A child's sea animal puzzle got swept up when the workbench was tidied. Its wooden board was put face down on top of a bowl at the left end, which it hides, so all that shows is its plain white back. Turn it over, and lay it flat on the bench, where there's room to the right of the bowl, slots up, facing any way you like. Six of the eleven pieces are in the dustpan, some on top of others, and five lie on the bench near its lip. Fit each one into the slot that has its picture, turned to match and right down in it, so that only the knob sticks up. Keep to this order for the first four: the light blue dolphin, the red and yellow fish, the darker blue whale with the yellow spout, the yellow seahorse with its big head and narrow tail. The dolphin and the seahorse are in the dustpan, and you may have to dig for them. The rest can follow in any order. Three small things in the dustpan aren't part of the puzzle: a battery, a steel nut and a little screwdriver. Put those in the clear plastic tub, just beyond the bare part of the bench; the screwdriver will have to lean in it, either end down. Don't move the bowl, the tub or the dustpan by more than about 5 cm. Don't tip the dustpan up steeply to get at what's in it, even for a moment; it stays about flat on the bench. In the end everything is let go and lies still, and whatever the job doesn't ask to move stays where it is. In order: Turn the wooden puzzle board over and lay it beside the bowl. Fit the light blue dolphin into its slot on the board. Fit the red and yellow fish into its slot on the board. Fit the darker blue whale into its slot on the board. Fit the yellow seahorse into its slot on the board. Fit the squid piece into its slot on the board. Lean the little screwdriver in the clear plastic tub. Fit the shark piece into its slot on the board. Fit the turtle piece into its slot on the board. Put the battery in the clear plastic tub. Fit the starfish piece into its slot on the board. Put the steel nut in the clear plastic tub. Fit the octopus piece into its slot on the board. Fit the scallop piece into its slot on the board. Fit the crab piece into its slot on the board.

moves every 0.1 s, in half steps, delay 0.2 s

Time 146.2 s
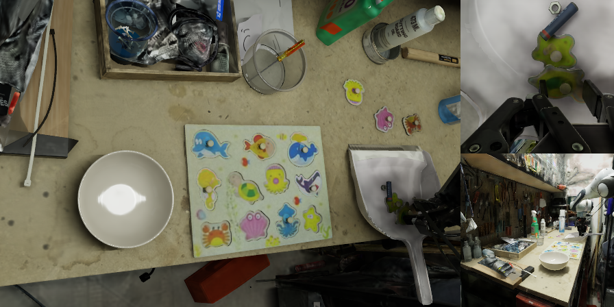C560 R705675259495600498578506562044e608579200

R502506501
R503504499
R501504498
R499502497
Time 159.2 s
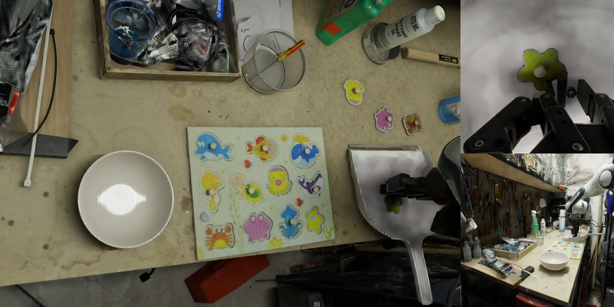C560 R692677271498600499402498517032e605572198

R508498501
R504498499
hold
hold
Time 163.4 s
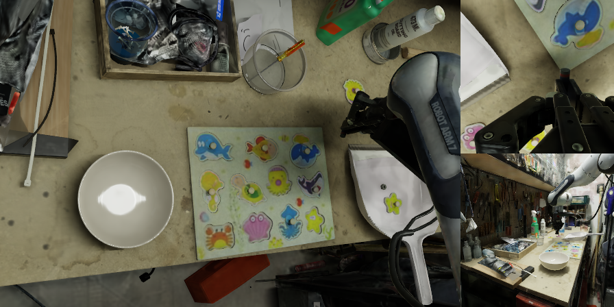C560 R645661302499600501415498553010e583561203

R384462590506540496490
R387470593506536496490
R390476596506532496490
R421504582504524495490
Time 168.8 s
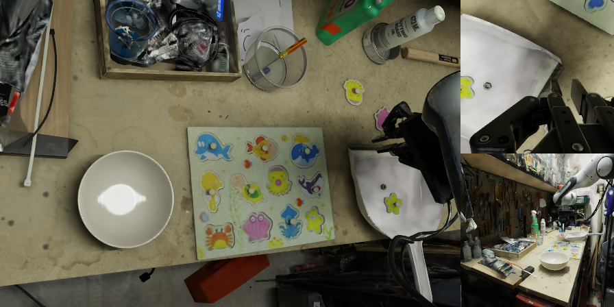C560 R673661288502600500448501586019e592565202

R606494454
R589492467
R567488480501496504500
R551484489501494504500
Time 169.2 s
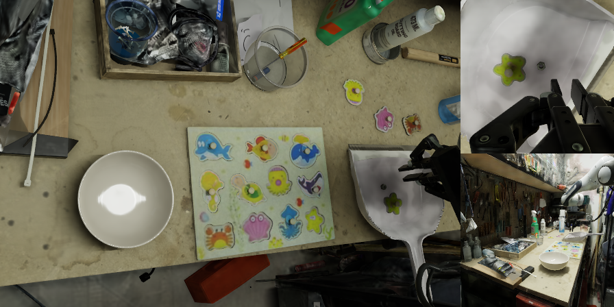C560 R691663276501600500452501588019e600569200

R532482501501494503500
R516480508501494503500
R504478512501494503500
R500476513501494503500
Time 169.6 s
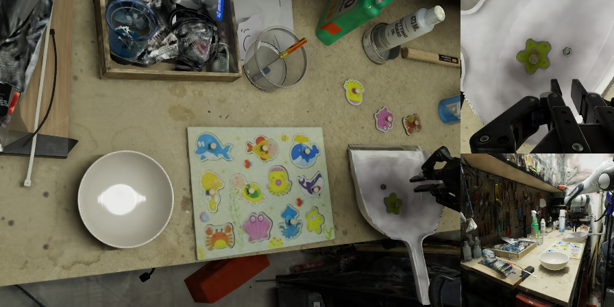C560 R697664274501600499452501588019e605573200

R500476511501494503500
R498476510501494503500
R502480507
R503488503
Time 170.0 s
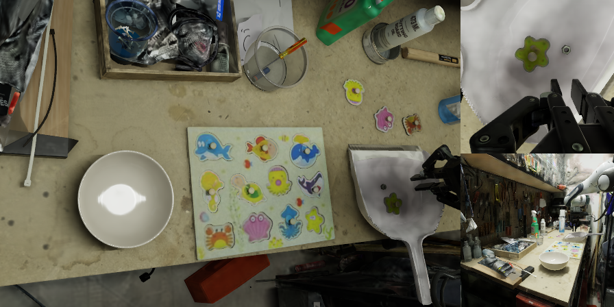C560 R697662275500600499451501587019e605574200

R504496499
hold
R501504498
hold
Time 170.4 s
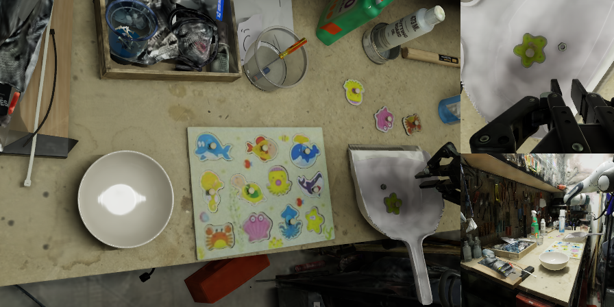C560 R697661275500600500450500586019e605575200

hold
hold
hold
R497512480500500500525
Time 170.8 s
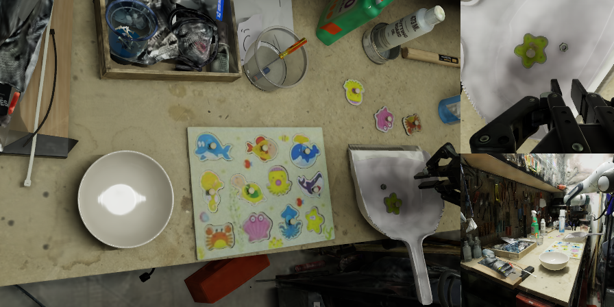C560 R697661275500600499450501586019e606575200

R496528458500500500525
R493542442502498501522
R487546436502498501513
R481530446
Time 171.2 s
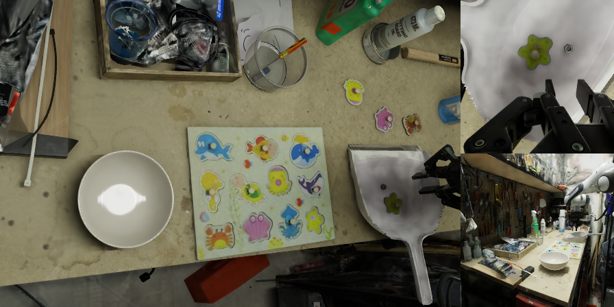C560 R699665272500600499449501586040e606575200

R477522458
R476516468
R477510477
R476512483
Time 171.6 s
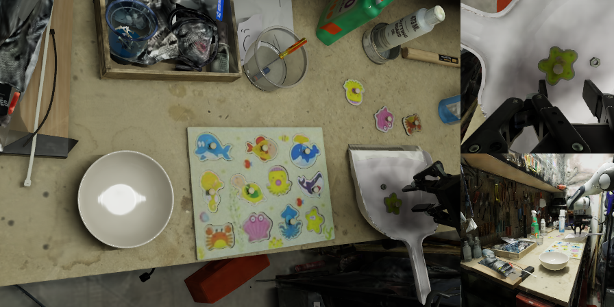C560 R699671266500600498449501586045e605573198

R478512490
R479514494
R480514497
R481514499
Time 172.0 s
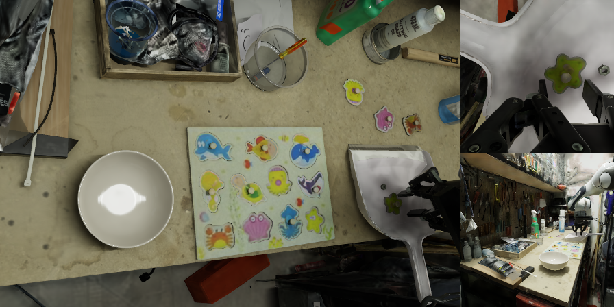C560 R699673264499600498449501586045e605572198

R485516501
R486514503
R488514504
R488514504
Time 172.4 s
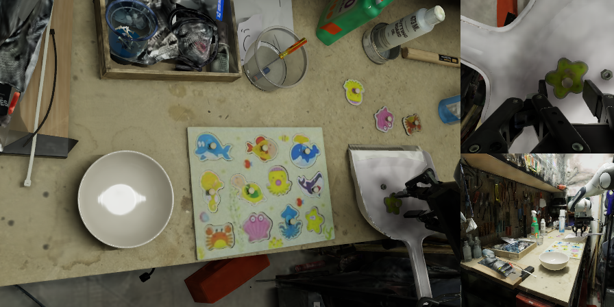C560 R698675263499600498449501586045e605572198

R490514503
R490512503
R490510503
R490508503
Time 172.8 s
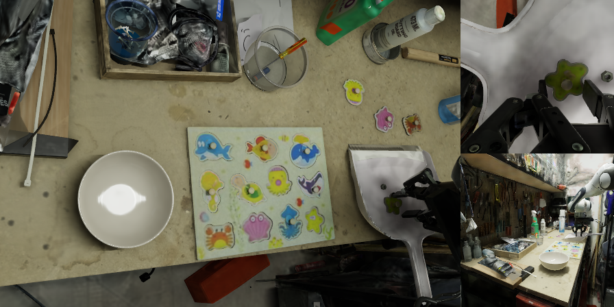C560 R698676264499600498449501586045e605572198

R490506503
R489504500
R490500498
R492496497
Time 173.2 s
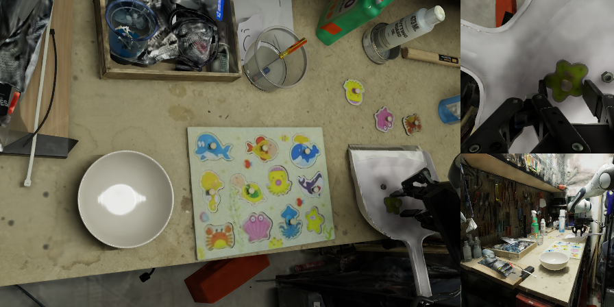C560 R698677264500600499449500586045e605572198

R492492497
R494490498
R496492499
R498496499
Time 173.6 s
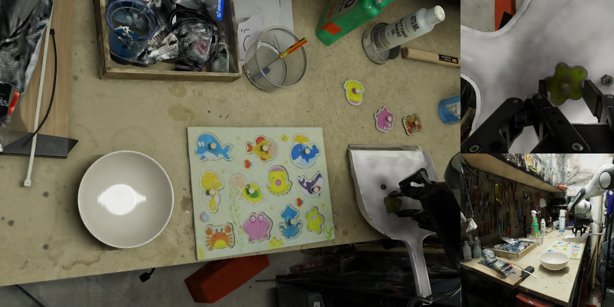C560 R697677264500600500449500586045e605571198

hold
hold
hold
hold
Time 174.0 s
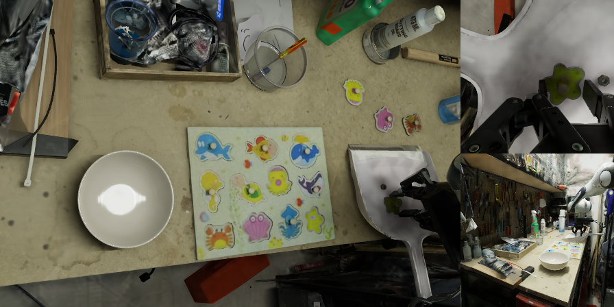C560 R696676264499600500449500586045e604570198

hold
R502502501500500500460
R502502501500500500460
R502502501500500500460
R502502501500500500468
R502502501500500500477
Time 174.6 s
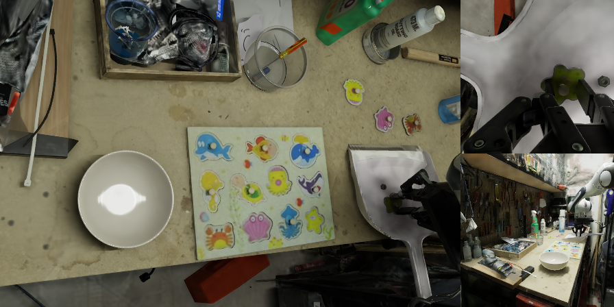C560 R696676264499600500449500586018e604570198

R502502501500500500487
R502502501500500500489
R502502501500500500489
R502502501500500500489
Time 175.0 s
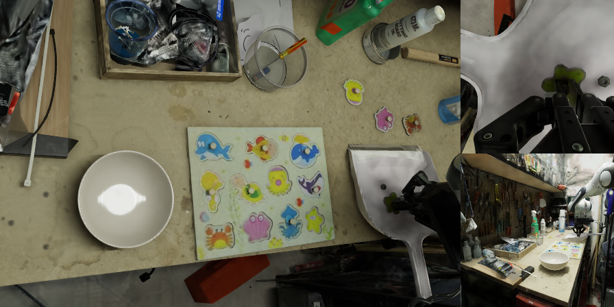C560 R696676264499600500449500586011e604570198

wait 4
R502484501
R500466500
R482440496501510498490
R463416491501520498490
R421412482501542496490
R383416470503562497490
R358436463505578498490
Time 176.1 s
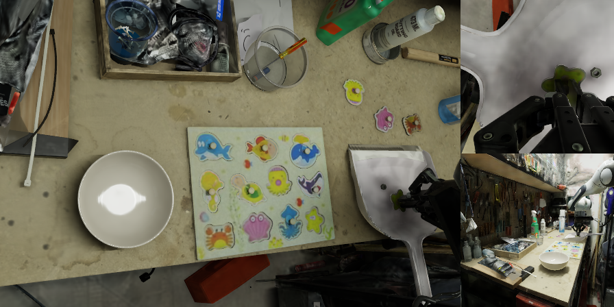C560 R695669265501600502455499589011e600565197

R346452454508586496490
R347466448510590497490
R350476445510592497490
R353484442511592498490
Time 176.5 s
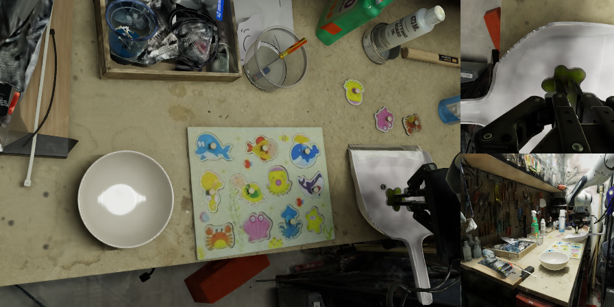C560 R675661264505600505498495600011e586550191

R354488444511592498490
R355502447513588498490
R357512450515584501490
R384534455515572501490
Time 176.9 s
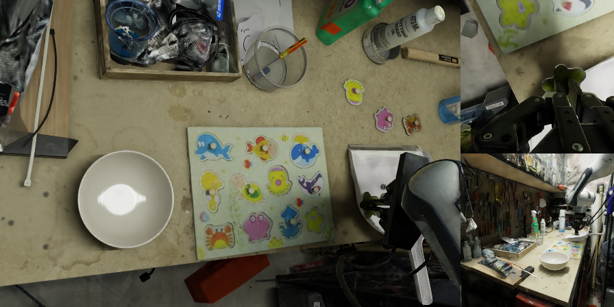C560 R658661260509599507537490592011e576542185

R414550462512560502490
R450552469510542502490
R477548477506530500490
R490530486506520500490
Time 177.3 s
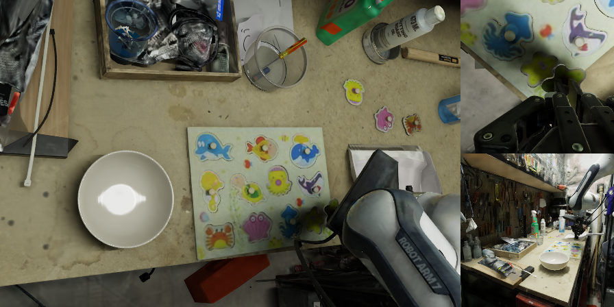C560 R644669256511599509563486576011e571538180

R493516495504514501490
R494506500504510501490
R493500502504508501490
R495498502502508501490
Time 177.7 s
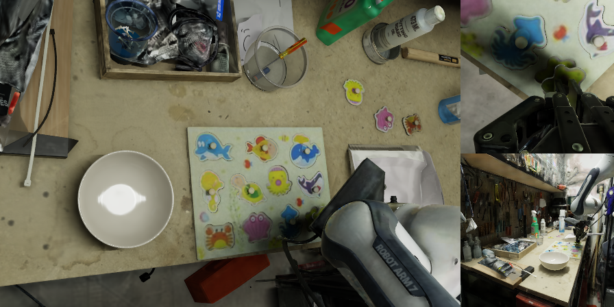C560 R643673254512599510567485573011e571538181

R493498502502508501490
R493498502
R493498502
R496498499
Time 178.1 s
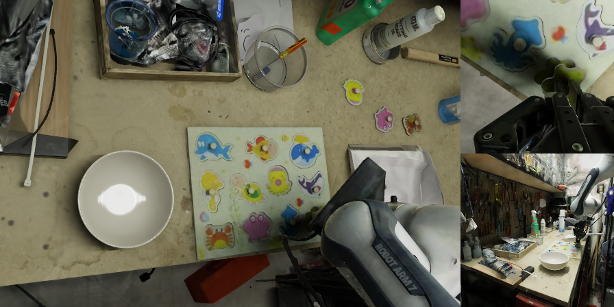C560 R643672255512599510569484571011e571538181

hold
hold
hold
hold
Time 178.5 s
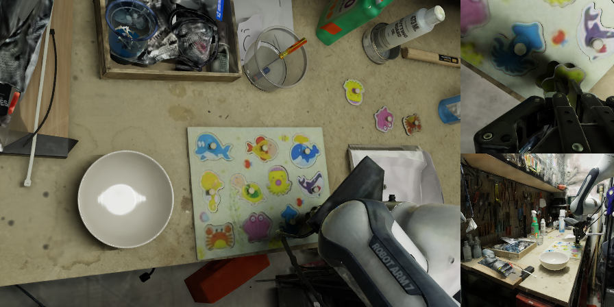C560 R643673255512599510570484570011e571538181

hold
hold
hold
R496502501500496500490
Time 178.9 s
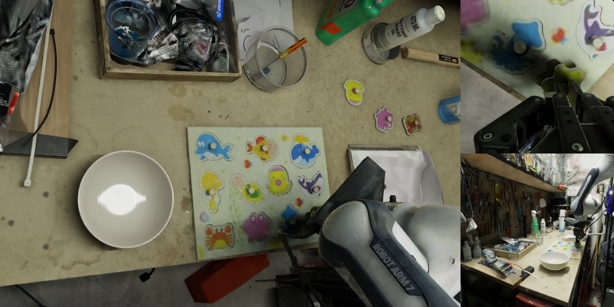C560 R643672255512599510570484570011e571538181

R496508501
R496512501
R497514501
R499512502
R501512503
R501510504
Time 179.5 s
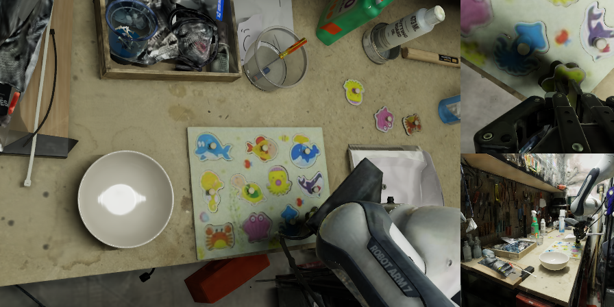C560 R642673254512599510570484570011e571538181

R502510505
R502510505
R502510505
R505510504
R506508502
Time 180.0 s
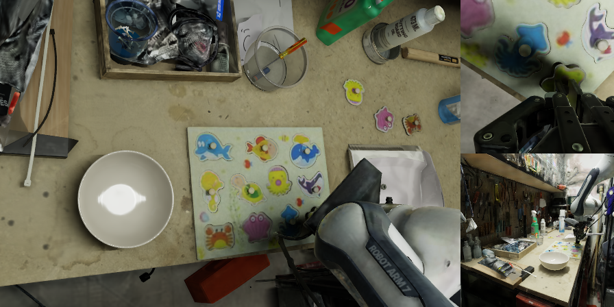C560 R641674254512599511569484570011e571538181

R508506501
R508502501
R506502502
R505500504
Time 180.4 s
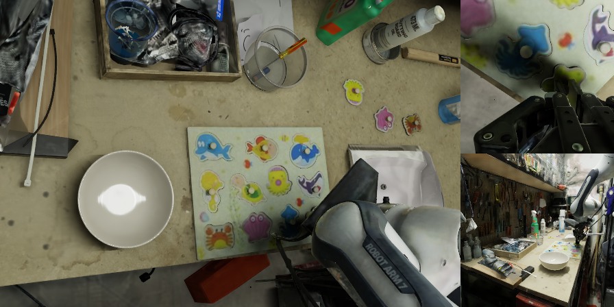C560 R642675254512599510568484571011e571539182

R503498503
R503498503
hold
hold
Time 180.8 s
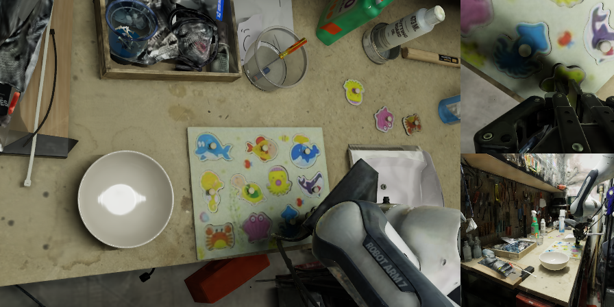C560 R642675254513599510568484571011e571539182

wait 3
R498502499
R499506497499500502490
R495506496
R492504493499502502490
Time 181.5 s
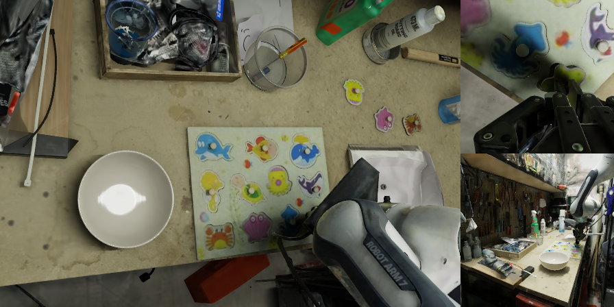C560 R642675255513599510568484571011e571539182

R487504489
R484504486
R481504482
R478504479
R474504478
R473504475499504502490
R473504475
R473504475
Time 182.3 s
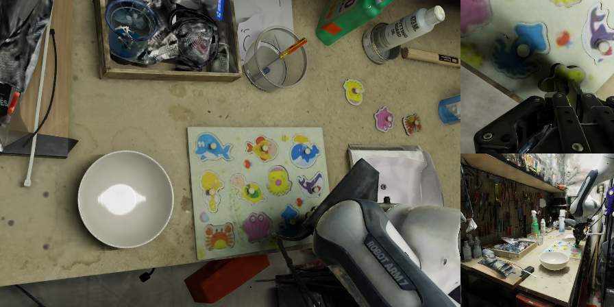C560 R642675254512599511569484571011e571539182

R475504476499504502521
R475504476499504502521
R477500477499504502521
R479492482500504500512
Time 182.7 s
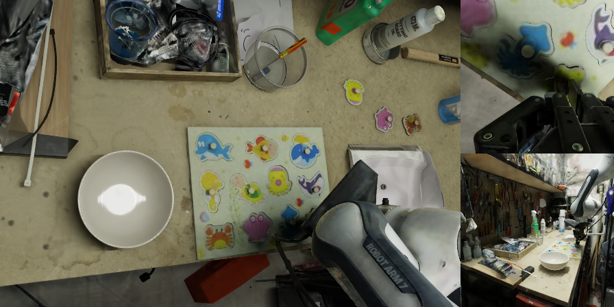C560 R641676253512599510569485571020e571538181

R481474489
R483458489
R495436492
R503422492
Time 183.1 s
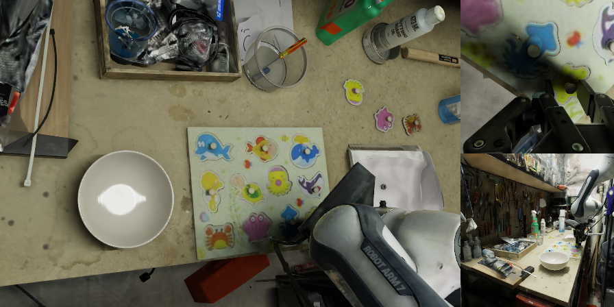C560 R641675253512599510569484571033e571538180

R528430504499502504500
R550444514496500505500
R570462524493498506500
R558480517494498504500
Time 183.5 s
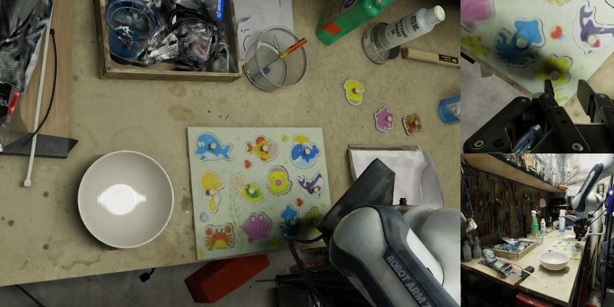C560 R644666255511599511570485570033e571536177

R566496524492498504500
R570506530490496505500
R582510538490494505500
R573510533492496505500
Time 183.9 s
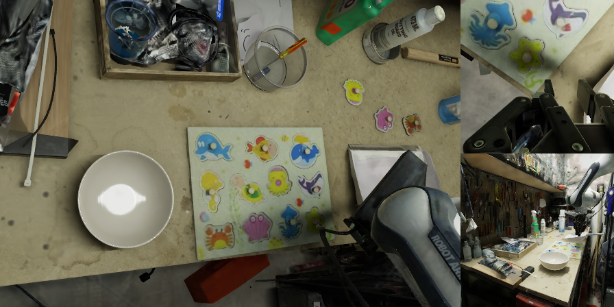C560 R654662257508599509569487571033e574539181

R577512535492496505500
R581514536490496505500
R587512541489494507500
R574510536492496505500
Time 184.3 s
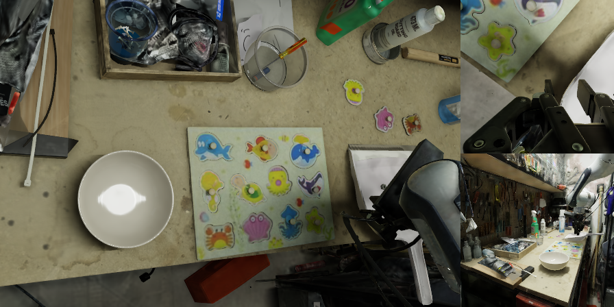C560 R666663262505600506568492573033e579546190

R578514537492496505500
R582518538492496505500
R587518541492496505500
R588528539492496504500
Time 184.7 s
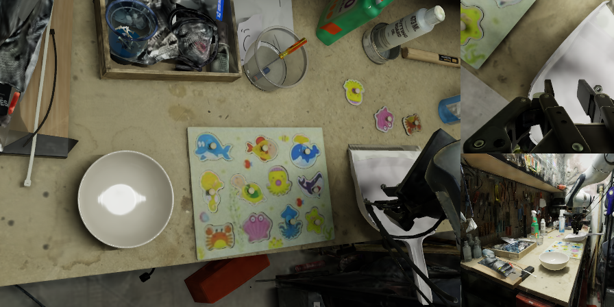C560 R675664266502600504566496575033e585554196

R581534536495496502500
R560530528495498502500
R541534521
R526532516
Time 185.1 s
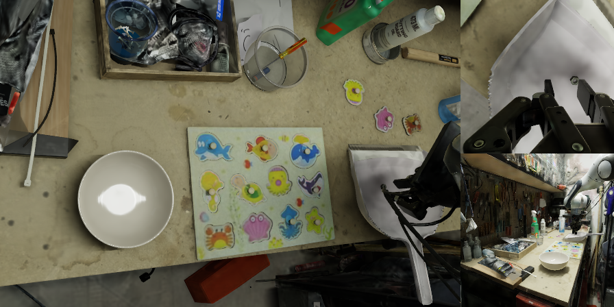C560 R686668271500600502565499576033e593564201

R515522512
R510518508
R507514505
R506514502
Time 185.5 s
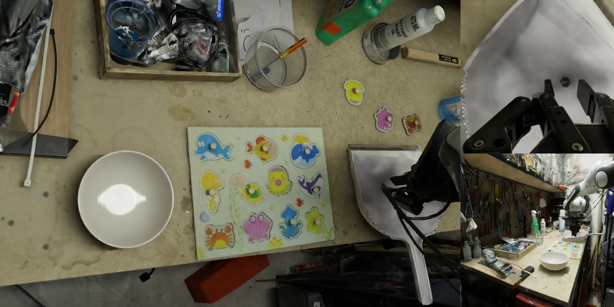C560 R688673272499600501565500576033e597570203

R506514500
R508514501
R512514502
R513512505
